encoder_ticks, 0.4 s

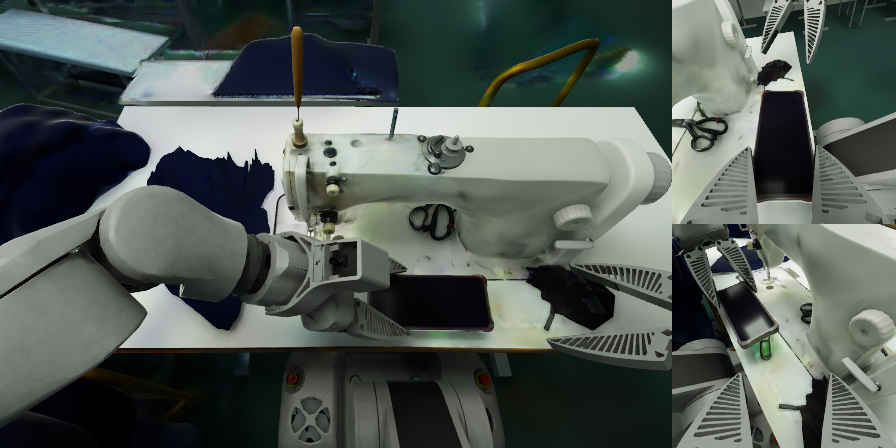R joints -100 -64 -6 -121 29 -37 34, 443 -174 87, 38 54 -75, 85 -52 5, 108. L joints 62 54 45 -99 -12 10 -54, 453 55 70, 10 -70 -71, -99 0 -13, 80. Camera 304 145 531, 51 0 -86, 1 -100 0
907,1323,1984,666,2374,1631,2438,108,2757,2660,2564,925,1907,2160,1438,80

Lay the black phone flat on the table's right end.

1104,1318,1815,724,2268,1737,2595,110,2757,2660,2564,925,1907,2160,1438,39
